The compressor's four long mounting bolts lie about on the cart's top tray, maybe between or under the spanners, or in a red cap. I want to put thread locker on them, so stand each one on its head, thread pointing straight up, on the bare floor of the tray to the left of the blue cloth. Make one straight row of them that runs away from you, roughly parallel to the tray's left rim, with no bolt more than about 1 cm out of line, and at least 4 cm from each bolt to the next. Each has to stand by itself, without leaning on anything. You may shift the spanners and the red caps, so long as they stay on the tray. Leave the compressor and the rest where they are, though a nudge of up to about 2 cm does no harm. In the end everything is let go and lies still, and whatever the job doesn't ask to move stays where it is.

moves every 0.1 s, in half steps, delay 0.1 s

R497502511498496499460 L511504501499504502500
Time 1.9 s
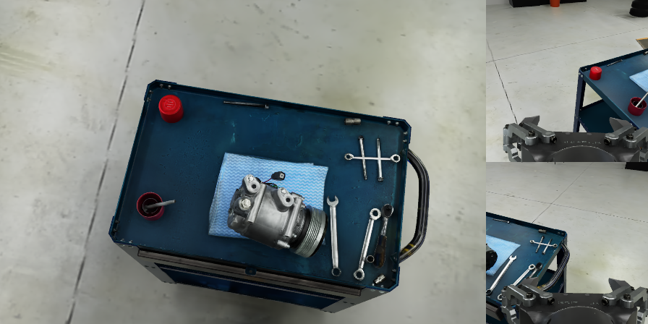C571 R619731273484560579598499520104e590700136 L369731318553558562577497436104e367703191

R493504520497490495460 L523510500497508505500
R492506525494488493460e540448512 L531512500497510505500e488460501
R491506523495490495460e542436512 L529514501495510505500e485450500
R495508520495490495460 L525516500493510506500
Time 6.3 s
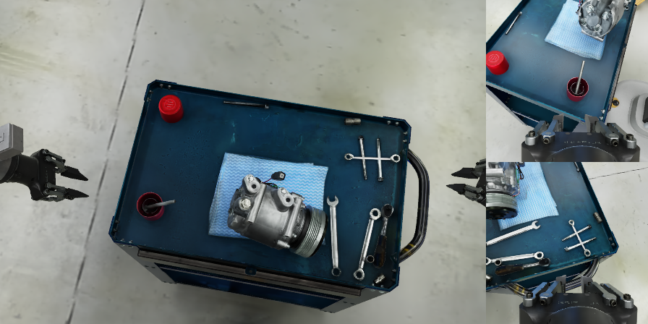C571 R600747325469591527544488589022e633677215 L428753323550587501515492401033e356679238

R496508524497492495500e496482540 L523510500495508503500
R498506525497490495500 L523512502495508505500
R496508526497490495500 L525512502495510505500
R496510526495490495500 L525512500495510505500
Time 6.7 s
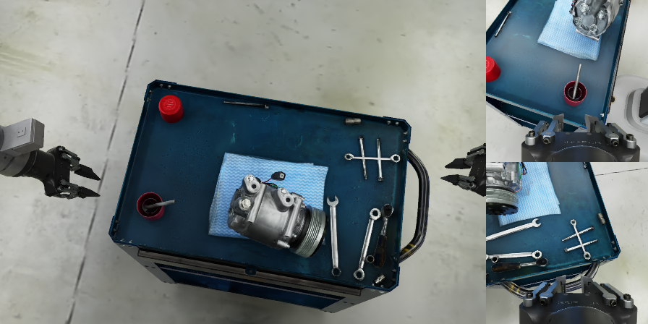C571 R598749330471593523538489592022e632675223 L434755323547588495508490401033e358679245

R495508522495490495500 L523512502497508505500
R496510524497490495500 L523512500497508505500
R496510524497490495500 L523512500495508505500
R494512524495490495500e487480545 L525512500495510505500
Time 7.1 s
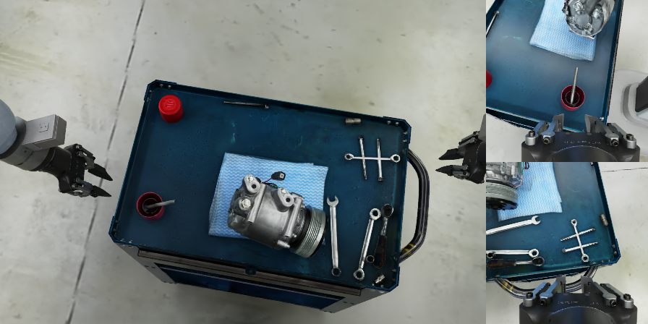C571 R597751334472595517530491595022e630674232 L439757324543589490502488401033e360679253

R494510524495490495500e485476545 L525514502495510505500
R500508523496492493500 L523512500495508503500
R498508523497492495500 L521512501497508503500
R495512522497490495500 L521514503497508505500
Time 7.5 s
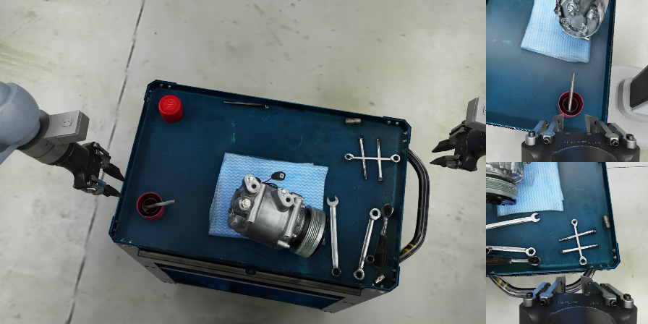C571 R595753339475596512522494597022e626671241 L444759324540590485496485401033e363679261

R496514524496490493500 L525514502495510505500
R495516522494490493500e476482545 L525512500495510505500e521482542
R495514520495490495500e475478541 L521512501497508505500e520478536
R499510521497492495500 L520510505497508505500
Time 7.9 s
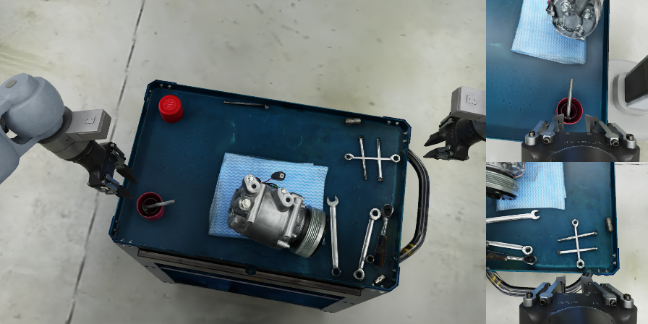C571 R593756343478597507514496599022e622670249 L449762324535591480490482402033e366678269

R499512521497492495500 L522510505497508505500
R496514517497492495500 L521510503497508505500
R498514515495494495500 L516510500497506503500
R497512513495494497500e477484531 L515512500497504503500e519480526
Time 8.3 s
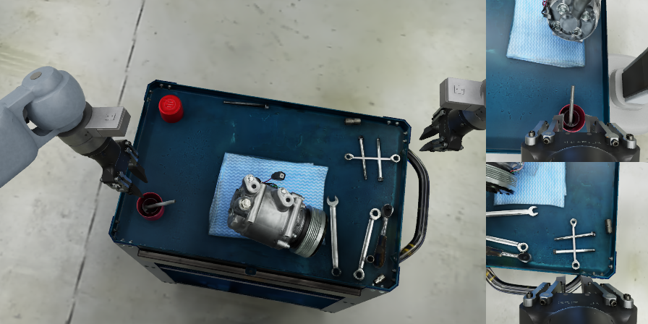C571 R592758346481598503508499600022e618668256 L454763325532592476485480403033e370676275

R497512513497494497500e478480526 L512512499497504503500e519476524
R505506511499496496500 L510504506501506504500
R502502508 L509504504500504502500
R503502503 L509508502499504502500
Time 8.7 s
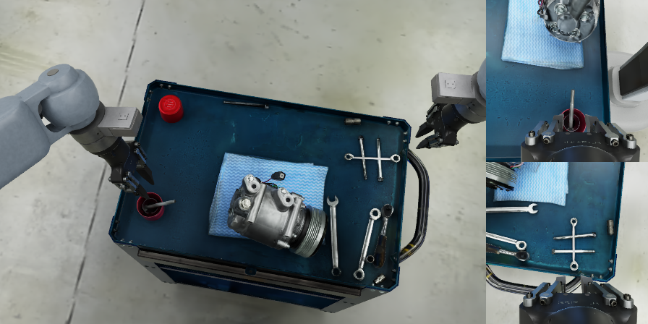C571 R592759348482598501505500600022e615666260 L457765324529592474482479404033e374673279

L506510500e515482519
Re493480506 L506510499499504502500e515478517
Re491478506 L502506501
R504498501 L507506502498504500500
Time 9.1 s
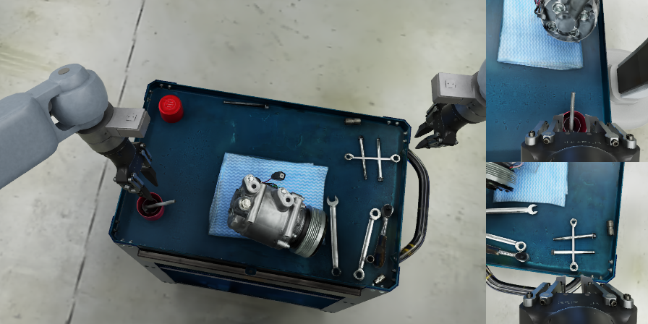C571 R592760348482598501505500600022e614665261 L458767324527592472480477405033e376670282

L506508500
L506508499499504502500e516480514
L505508497e516476514
Re491480504 L507504502500504502500
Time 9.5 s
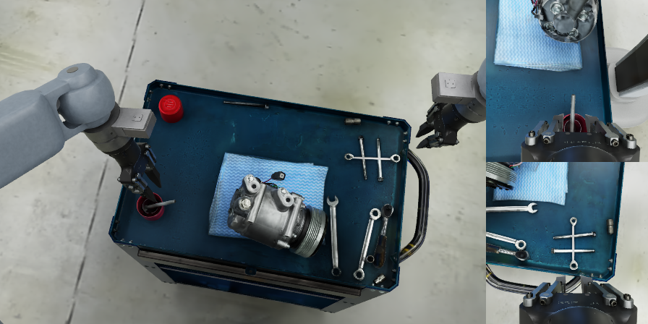C571 R592760348482598501505500600022e614664261 L459768324526592471478476406033e379669285

Re491478504 L506506500
L506506500499504502500
L506508499e519484516
L504508499e516482513
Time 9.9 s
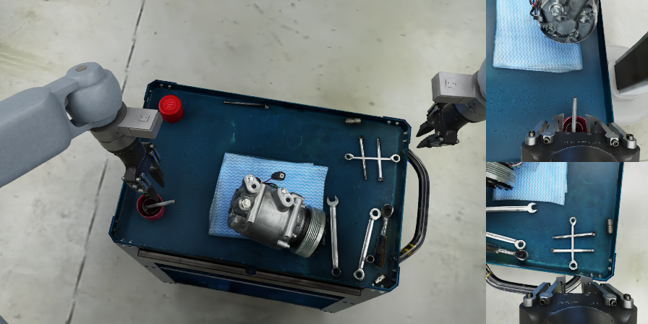C571 R592759349482598501505500600022e613662261 L461770323524592469476475406033e381667287

L499502502
hold
hold
hold
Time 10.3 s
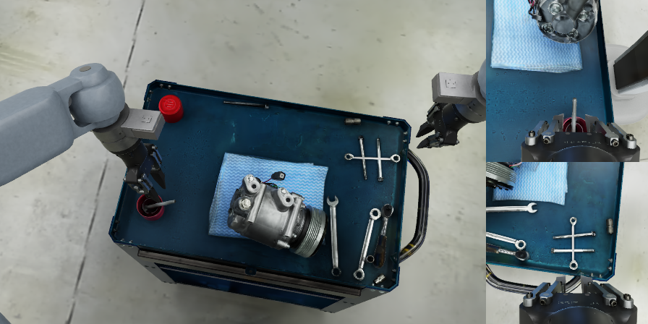C571 R592759348482598501505500600022e613662261 L461770324524592469476475406033e382665288

hold
hold
R492508502500498500514
R482516503500498500514
